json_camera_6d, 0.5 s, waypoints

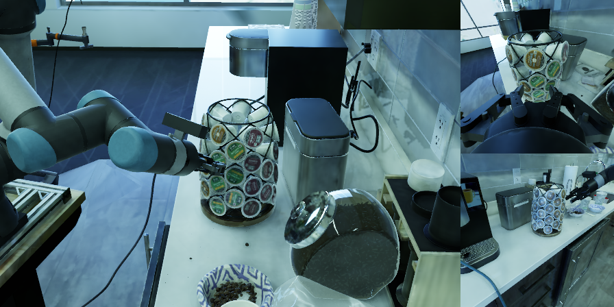R -49 20 1100, 43 10 90, 84 32 -44, 59. Camera 749, 0 -87 -49
{"arm": {"position": [-0.049, 0.020, 1.100], "rotation": [0.330, -0.942, -0.057, 0.839, 0.321, -0.440], "gripper": 0.059}}

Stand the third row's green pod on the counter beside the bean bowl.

{"arm": {"position": [-0.046, 0.026, 1.107], "rotation": [0.324, -0.944, -0.067, 0.840, 0.320, -0.437], "gripper": 0.060}}
